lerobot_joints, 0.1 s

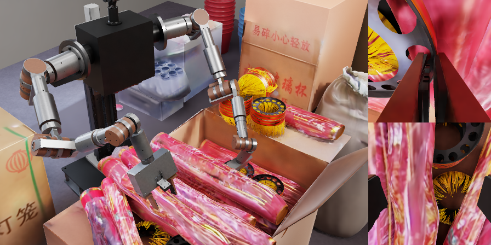R joints -24 62 75 -64 37 105 15, 691 -353 1001, 33 13 -93, 2 -99 -13, 72. L joints -131 -92 137 -30 -48 85 -34, 442 251 581, -44 0 -90, 0 -100 0, 4. Camera 1494 -998 1998, -61 56 -56, 67 74 0
{"right_j1.pos": -24.4, "right_j2.pos": 61.8, "right_j3.pos": 74.9, "right_j4.pos": -64.3, "right_j5.pos": 37.3, "right_j6.pos": 104.9, "right_j7.pos": 14.5, "right_grip.pos": 100, "left_j1.pos": -131.1, "left_j2.pos": -92.3, "left_j3.pos": 136.7, "left_j4.pos": -29.8, "left_j5.pos": -47.8, "left_j6.pos": 85.4, "left_j7.pos": -33.6, "left_grip.pos": 5}

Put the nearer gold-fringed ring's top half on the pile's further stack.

{"right_j1.pos": -24.5, "right_j2.pos": 61.8, "right_j3.pos": 74.9, "right_j4.pos": -64.3, "right_j5.pos": 37.3, "right_j6.pos": 104.9, "right_j7.pos": 14.5, "right_grip.pos": 100, "left_j1.pos": -130.9, "left_j2.pos": -91.4, "left_j3.pos": 136.7, "left_j4.pos": -32.8, "left_j5.pos": -48.1, "left_j6.pos": 87.8, "left_j7.pos": -35.7, "left_grip.pos": 0}
